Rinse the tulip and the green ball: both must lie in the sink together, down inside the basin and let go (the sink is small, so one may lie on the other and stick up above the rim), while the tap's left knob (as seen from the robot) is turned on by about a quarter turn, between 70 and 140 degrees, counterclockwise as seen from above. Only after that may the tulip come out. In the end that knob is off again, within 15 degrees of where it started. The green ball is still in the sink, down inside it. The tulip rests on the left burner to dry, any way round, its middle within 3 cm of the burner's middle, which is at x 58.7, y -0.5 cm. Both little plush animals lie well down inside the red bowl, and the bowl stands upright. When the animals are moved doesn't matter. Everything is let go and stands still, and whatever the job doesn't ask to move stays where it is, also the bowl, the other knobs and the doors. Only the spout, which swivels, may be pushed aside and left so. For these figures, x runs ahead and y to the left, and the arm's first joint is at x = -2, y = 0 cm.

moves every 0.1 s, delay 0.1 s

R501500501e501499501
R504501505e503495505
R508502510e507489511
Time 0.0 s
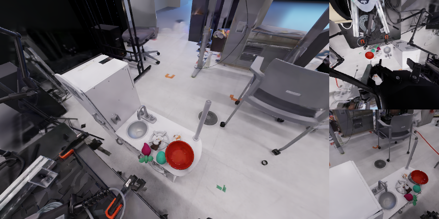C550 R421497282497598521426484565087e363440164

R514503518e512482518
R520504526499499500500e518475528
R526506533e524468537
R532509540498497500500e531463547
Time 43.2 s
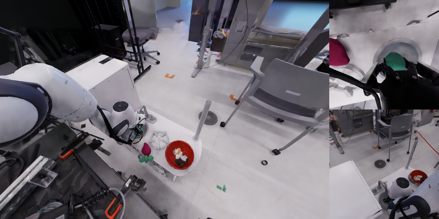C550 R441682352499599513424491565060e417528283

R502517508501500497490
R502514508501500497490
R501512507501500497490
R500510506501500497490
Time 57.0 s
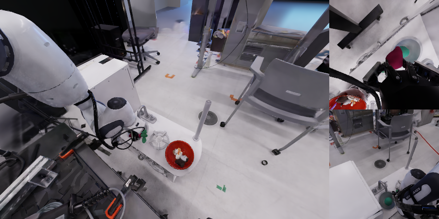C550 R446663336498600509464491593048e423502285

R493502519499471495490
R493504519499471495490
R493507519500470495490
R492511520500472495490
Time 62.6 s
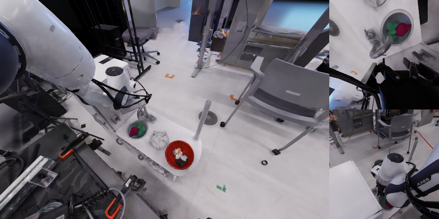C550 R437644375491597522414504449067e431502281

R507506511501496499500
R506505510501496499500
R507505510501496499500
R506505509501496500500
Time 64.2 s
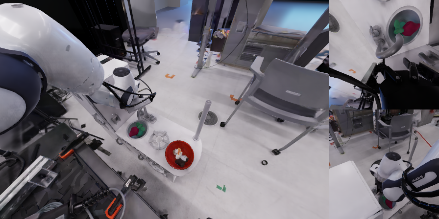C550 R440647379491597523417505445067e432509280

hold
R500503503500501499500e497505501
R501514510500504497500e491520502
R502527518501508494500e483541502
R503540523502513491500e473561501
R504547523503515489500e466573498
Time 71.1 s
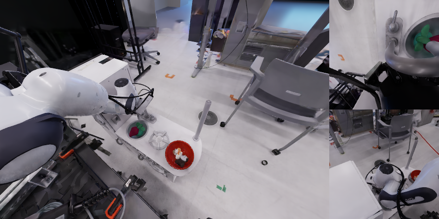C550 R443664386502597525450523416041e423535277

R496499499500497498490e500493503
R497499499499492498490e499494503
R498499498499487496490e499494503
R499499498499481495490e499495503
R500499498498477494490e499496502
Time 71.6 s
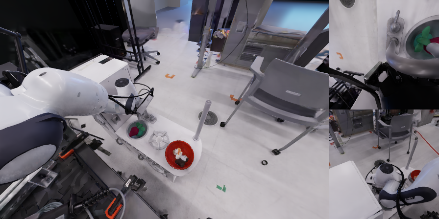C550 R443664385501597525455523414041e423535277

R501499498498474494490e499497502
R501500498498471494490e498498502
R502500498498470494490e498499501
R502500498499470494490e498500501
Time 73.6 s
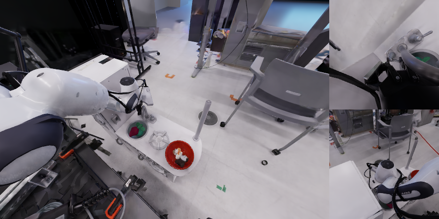C550 R445664385496597523527523407040e422536277

hold
hold
hold
hold
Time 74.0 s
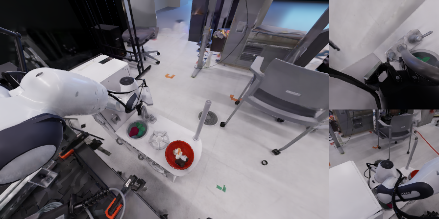C550 R445664385497597523528523407040e422536277

Re502498500
R499500499500504501490e502498500
R499500499500509502490e502498500
R499500500500515503490e502498500
R498500500500519503490e503497500
R499500500501523503490e503497500
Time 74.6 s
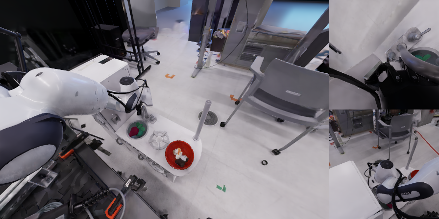C550 R445664385497597522519523404040e422536277

R499500501501526503490e504497500
R499500501502527504490e505496500
R499500501503528504490e506496499
R499500501503528504490e507496499
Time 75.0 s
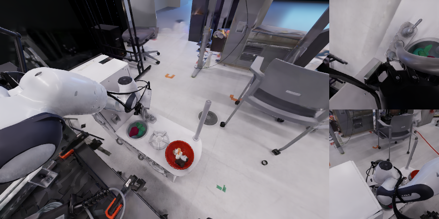C550 R444664385499598522492522403040e421536278

R499500501504527504490e508495499
R499499501504525504490e508495499
R499499501505521504490e508495499
R499499501505517504490e509495499
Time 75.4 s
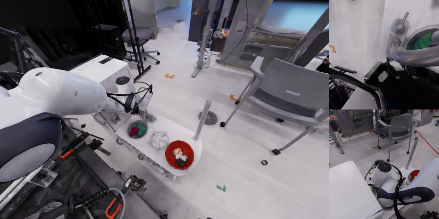C550 R443664385501598522466521408041e421536278

R499499501505512503490e509495498
R499499500504507502490e509495498
R500499500504504501490
R500499500504502501490
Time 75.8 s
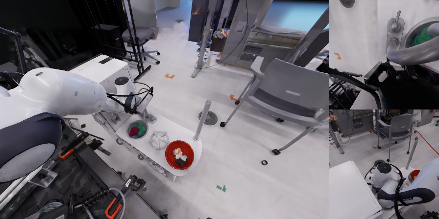C550 R443664385502597523455521413041e421536278

R500499500504501501490
R500499500504500501490
R500499500503500501490
hold
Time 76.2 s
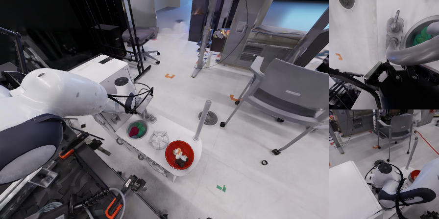C550 R443664386502597524453522414040e422535277

Re504497500
R500499500501504500490e502497500
R500499500500508500490e501498501
R500499500500513500490e500498501
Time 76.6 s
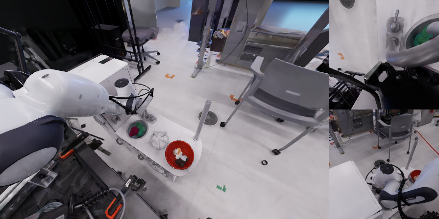C550 R443664386502596526451524416040e423535277

R501499501500517501490e499499501
R501499501501521501490e498499501
R501499501501523502490e498499501
R501499501501525502490e497500501
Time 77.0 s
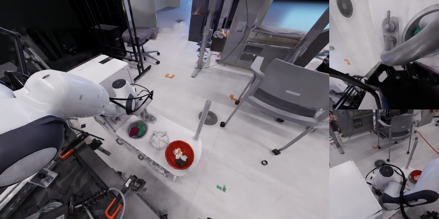C550 R443664386505596528437525426040e423535277

R501499501501525502490e497500502
R501499501501524502490e497500502
R500499501501521501490e496500502
R500499501501518501490e496499502
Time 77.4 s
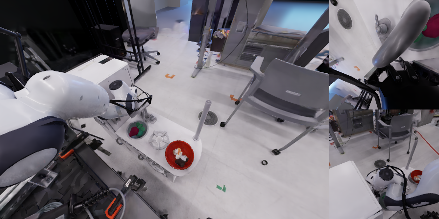C550 R443664387509595530421525444040e423535277

R500499500500513501490e496499502
R500499500499508500490e496499502
R500499499498505500490
R501499499497504499490
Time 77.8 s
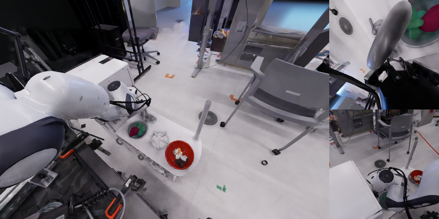C550 R443664387511594531415525453040e423536277

R501499499497503499490
R501499499497502499490
R501499499497502499527
R501499499497502499527
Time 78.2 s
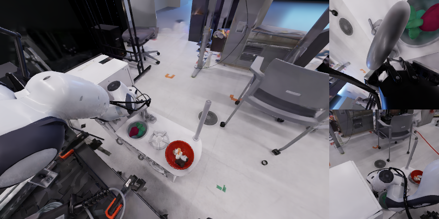C550 R443664387511594531415525454040e423536277

R501499499497502499527
R502499500497502499520
R503498501497501498511
R504498501
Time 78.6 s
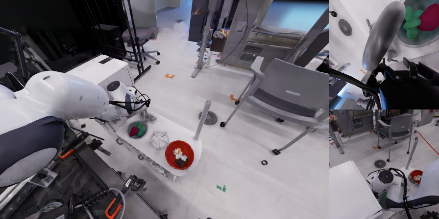C550 R442664387511595530414524455067e423535277

R504498501
R504500501
R503501500
R502502500
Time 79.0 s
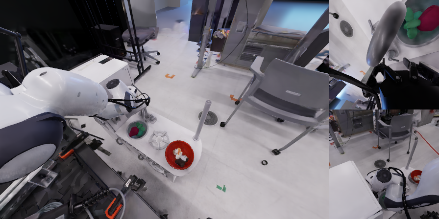C550 R442663387513595528414524455067e423534278

hold
hold
hold
hold
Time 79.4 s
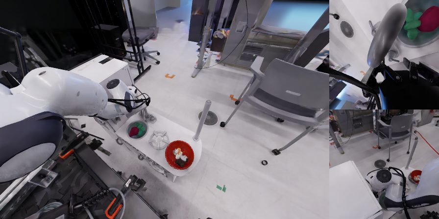C550 R443663387513595528414525455067e423534278

hold
R498490497501503503500
R497478493502506506500
R495465488503510509500
R494455483502511511500
R493450477502512512500
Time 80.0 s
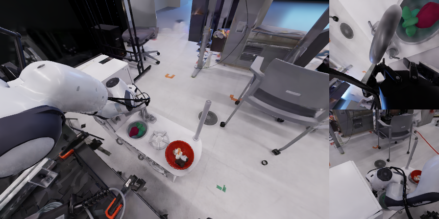C550 R443659388511595529410522462067e425529279

R490447472501512513500
R487449464501513515500
R484451459502514516500
R483459454501517516500
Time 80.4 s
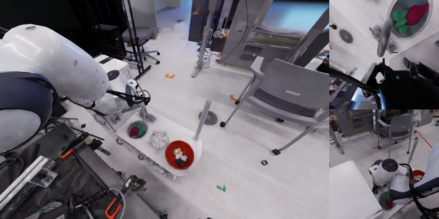C550 R443647385506595531404514475067e432514279

R482466452499519516500
R482476452496521513500
R483483454493522510500
R484491455492523508500
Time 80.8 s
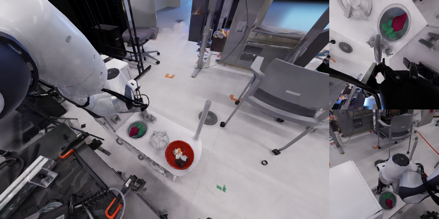C550 R442641374499596529400501495067e438502277

R485496457491524507500
R486503457491524507500
R488508457491524507500
R489512458490524506500
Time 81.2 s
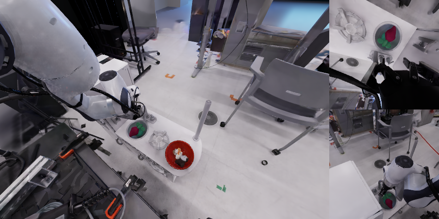C550 R440644364499598521402495521067e436496278

R490514460490524506500
R490514465489524506500
R489515470489525506500
R489517475492521506500
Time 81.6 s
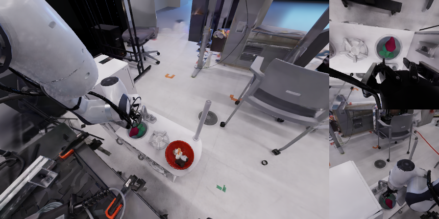C550 R440649354498599511411493546067e435496278

R489519480494517505500
R490517485496512504500
R492515493498508503500
R493513500499505502500
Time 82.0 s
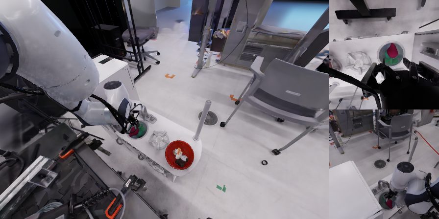C550 R439654348495600505421493560067e435498279

R494512505500504501500
R494511506500503501500
R493511506
R494511505500502501500
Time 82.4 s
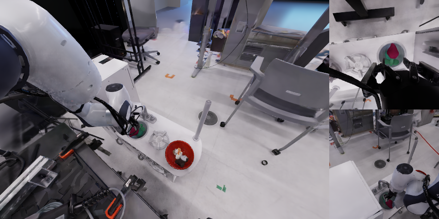C550 R439657349495600506423492563067e435501279

R494512505501502502500
R494509504
R493507503
R493504503
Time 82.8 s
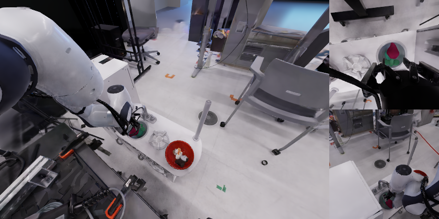C550 R439660349495600506424492565067e434504279

R492502502
R492501502
R492501501
R492501501
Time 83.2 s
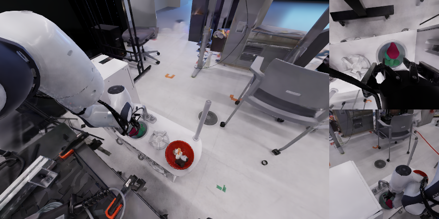C550 R439660350495600506424492565067e434505279

R495500501
R498500500
hold
hold
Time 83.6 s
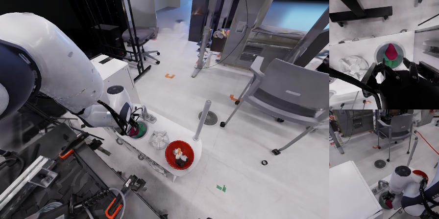C550 R437661350493600507424491565067e434506279

hold
hold
hold
hold
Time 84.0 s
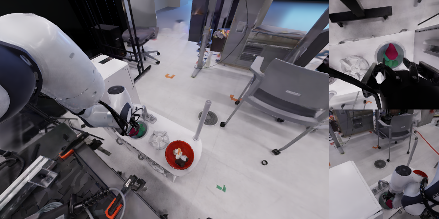C550 R438661350493600507425490566067e435506279

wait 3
R499510500499501498512
R498521500499502497512
R498529501498503496509
R499532502498503495500
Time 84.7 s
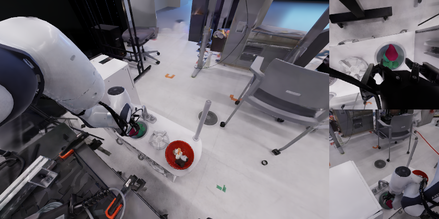C550 R437663349493600506425491566079e434508279

R501530504499504495500
R502523505500503496500
R504518506500503496500
R505515506500503497500
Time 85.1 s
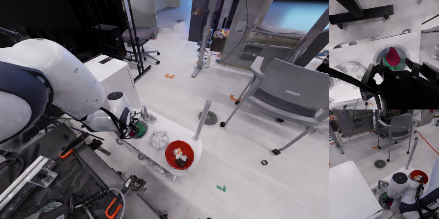C550 R435671349496600504426494567079e431515280

R505513505500503497500
R504512504500503497500
R503512503499503497500
R503512503499503497500
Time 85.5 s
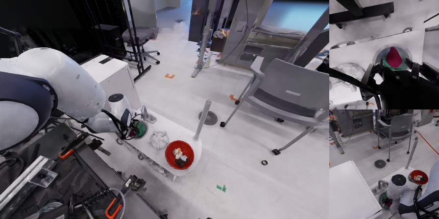C550 R436674350497600504427495568079e429519280

R502511504499503497500
R503508504500503498500
R503505503500503498500
R503503502
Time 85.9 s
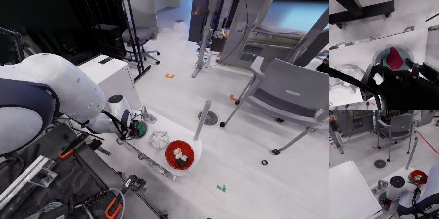C550 R435677350498600504428496569079e428521280

R503502502
R502501502
R502501502
R501501502
